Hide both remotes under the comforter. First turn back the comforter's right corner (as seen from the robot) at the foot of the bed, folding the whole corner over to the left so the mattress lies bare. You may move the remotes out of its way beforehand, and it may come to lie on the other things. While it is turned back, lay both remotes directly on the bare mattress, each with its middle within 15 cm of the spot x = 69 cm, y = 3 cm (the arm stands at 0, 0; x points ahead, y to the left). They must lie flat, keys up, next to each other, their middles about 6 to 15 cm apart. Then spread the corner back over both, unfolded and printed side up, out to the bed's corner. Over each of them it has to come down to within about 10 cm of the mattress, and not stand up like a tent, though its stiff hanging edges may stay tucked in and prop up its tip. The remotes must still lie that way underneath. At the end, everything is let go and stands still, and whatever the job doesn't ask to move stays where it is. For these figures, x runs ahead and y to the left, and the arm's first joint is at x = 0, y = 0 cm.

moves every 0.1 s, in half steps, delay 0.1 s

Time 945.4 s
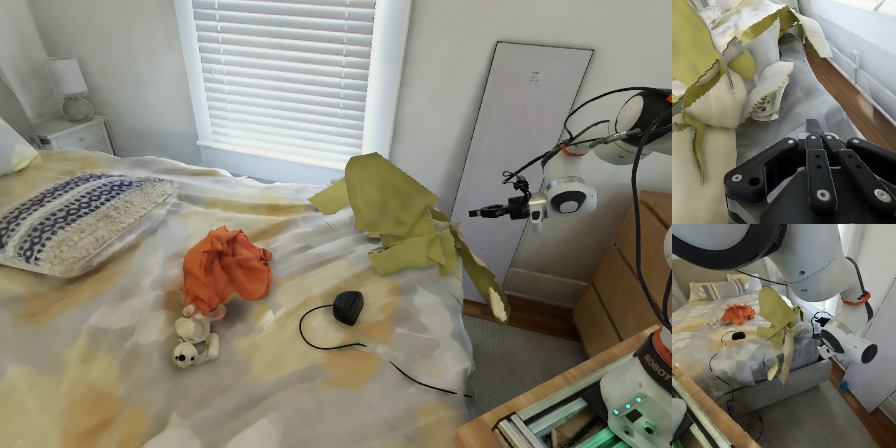C534 R620661509413538532545532583000e661548408

hold
hold
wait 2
R520462490506494494500
R537420479511486488500
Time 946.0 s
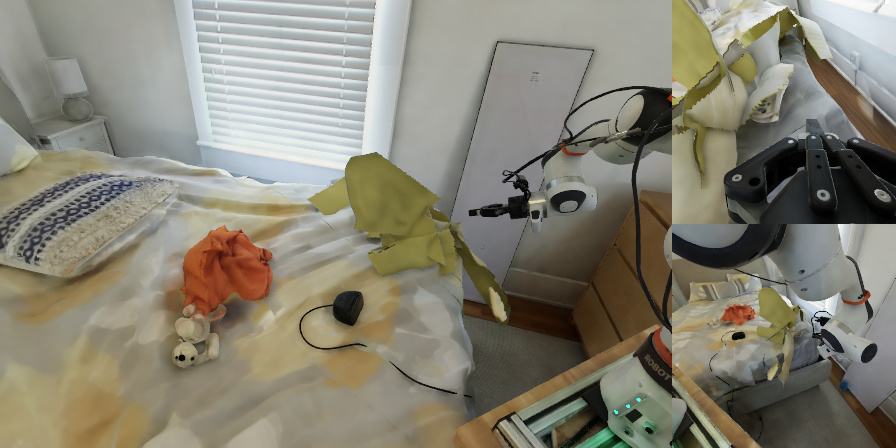C534 R620660510413538533545532583000e661546408

R548388460518476479500
R553370438521468473500
R550376414522462467500
R543390395521458466500
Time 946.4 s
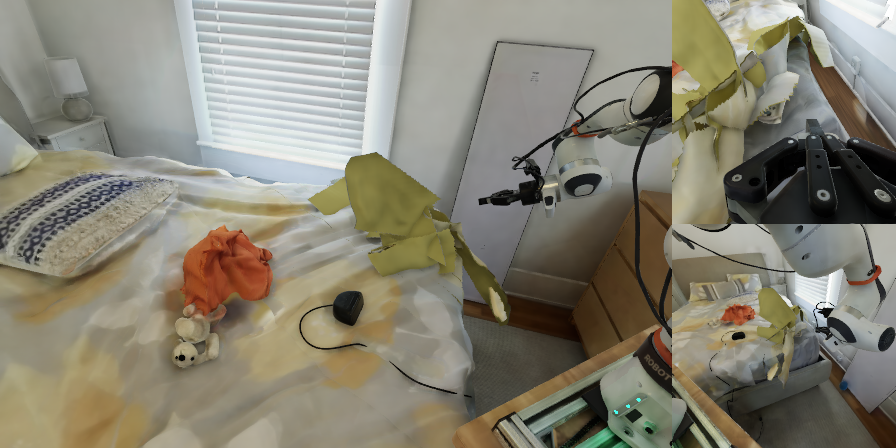C534 R626645507414543528540521589000e661535404

R533412383520456464500
R525428378520454464500
R510446383520452464500
R497456389521450466500
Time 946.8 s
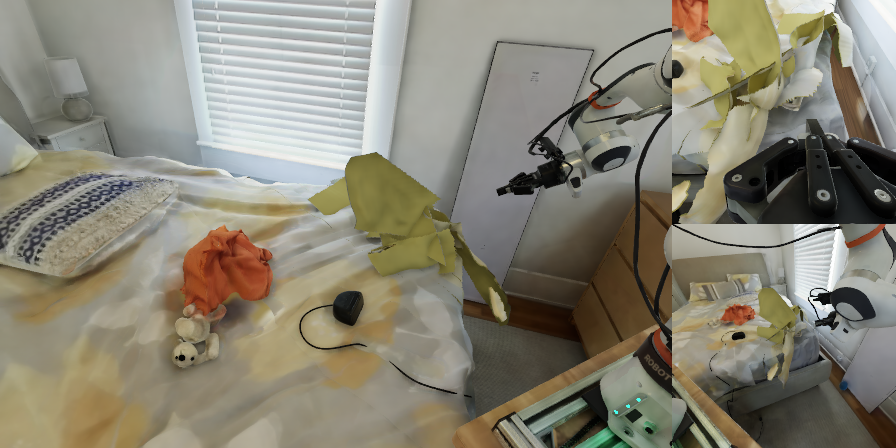C534 R632631494418554517524506597000e659518395

R486464398519450467500
R483468402521450466500
R483476409522448467500
R484480418522448467500
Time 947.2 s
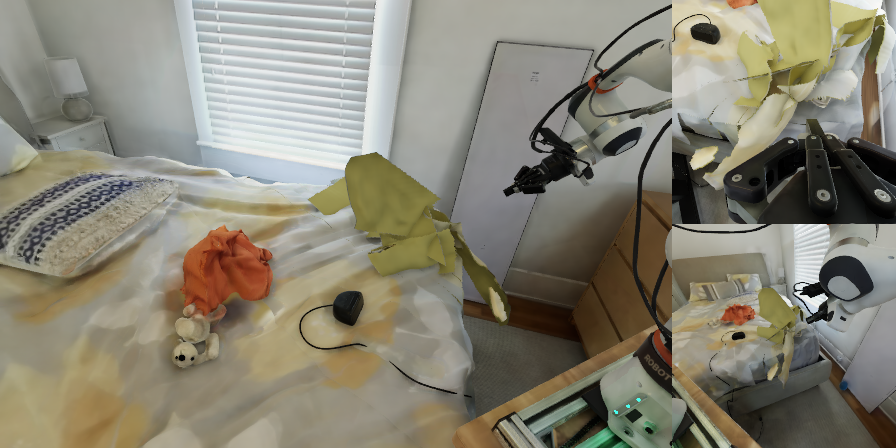C534 R629624480424565504501496600000e654507387

R483484423521448470500
R484488430522448472500
R484490432524446473500
R483492435524446473500
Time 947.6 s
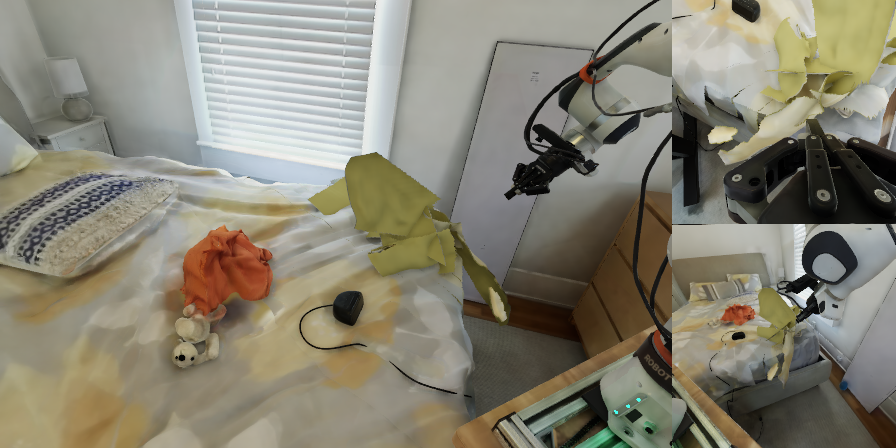C534 R624621468433573492476488596000e649500380

R482492438524444473500
R482492441524444473500
R482494445523444476500
R485496450519442478500
